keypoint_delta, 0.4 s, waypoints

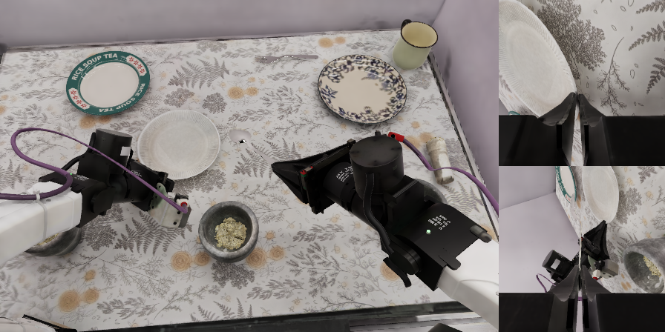R 53 533 285, -50 49 71, 23 87 -43, 2. L -188 710 353, 47 78 40, -35 59 -73, 5. Camera 746, 0 88 47, 100 0 0

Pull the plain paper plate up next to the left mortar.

R500500500501504498499496502 L458499416489495522480501516
